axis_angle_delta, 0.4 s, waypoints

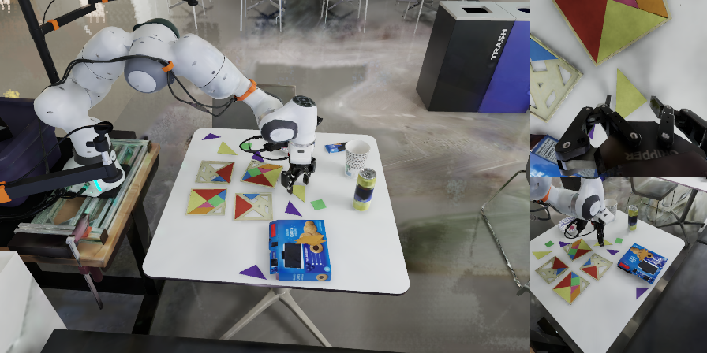R 682 26 13, 0 0 -100, 71 70 0, 74. Camera 650 -979 920, -6 76 -65, 100 8 0

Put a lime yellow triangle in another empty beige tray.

position: 0.4 0.1 -0.5; rotation: -0.10 -0.84 -0.54 0.4; gripper: 7.3
